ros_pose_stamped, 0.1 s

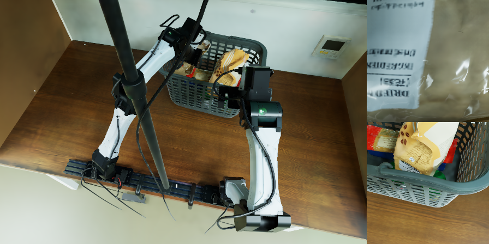R 265 -206 358, 74 12 -66, 16 -99 0, 118. L 516 -2 236, 54 -19 -82, -26 -97 5, 60. Camera -222 -116 963, 49 10 -86, 20 -98 0
right_pose: {position: {x: 0.2650, y: -0.2060, z: 0.3575}, orientation: {x: -0.908, y: -0.072, z: -0.410, w: 0.035}}
right_gripper: {position: 0.1183}
left_pose: {position: {x: 0.5162, y: -0.0018, z: 0.2358}, orientation: {x: 0.946, y: -0.116, z: 0.295, w: 0.063}}
left_gripper: {position: 0.0604}

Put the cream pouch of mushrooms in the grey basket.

right_gripper: {position: 0.1192}
left_pose: {position: {x: 0.5246, y: 0.0095, z: 0.1697}, orientation: {x: 0.957, y: -0.122, z: 0.259, w: 0.037}}
left_gripper: {position: 0.0209}
